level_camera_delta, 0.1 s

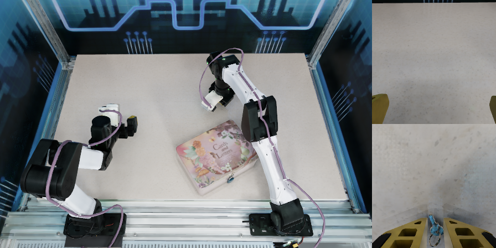R 141 948 660, 7 99 8, -73 0 68, 14. L -263 888 545, 9 44 89, 100 -5 -7, 93. Camera 967, -1 86 50, 100 1 0

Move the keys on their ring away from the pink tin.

R504511499499500500501 L500500500
